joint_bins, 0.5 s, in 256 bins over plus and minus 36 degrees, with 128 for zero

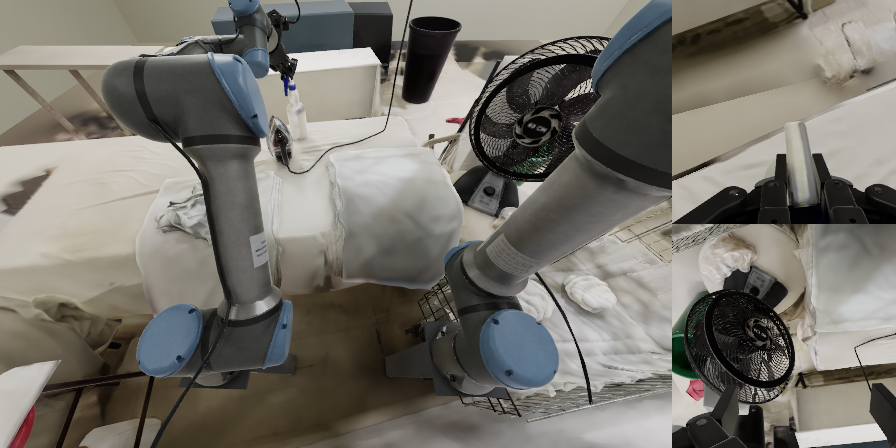R joints 1 -93 28 -23 -62 88, 261 -538 721, 47 3 -88, -3 100 2, 88. L joints -83 -133 -56 -45 78 17, 925 221 278, 60 -15 -79, -26 -97 -1, 19. Camera -49 3 660, 57 3 -82, 3 -100 -1

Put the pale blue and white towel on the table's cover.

128 128 128 128 128 128 255 131 153 118 113 126 131 255
